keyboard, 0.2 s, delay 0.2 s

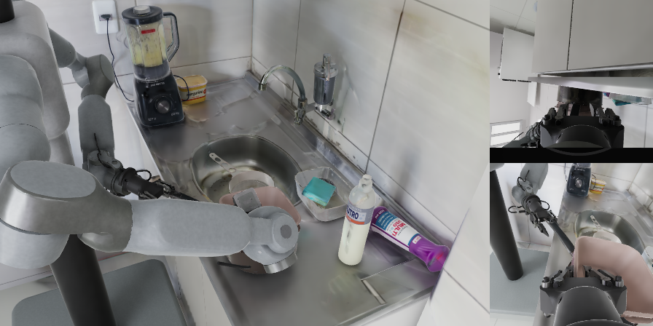R -29 721 739, -24 64 73, 88 -18 44, 21. L -172 792 874, 87 10 -49, 48 9 87, 47. Camera 838, 0 59 80, 100 0 0

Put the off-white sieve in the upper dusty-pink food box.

R> a1 r7 s1 z2
